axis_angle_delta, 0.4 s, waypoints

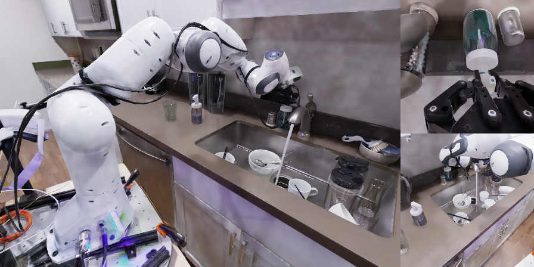R 918 19 143, 67 11 -73, -15 99 1, 23. Camera -22 -492 468, 53 71 -46, 80 -60 -1

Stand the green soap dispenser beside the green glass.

position: 0.9 0.0 0.0; rotation: -0.62 -0.76 -0.19 0.8; gripper: 0.0
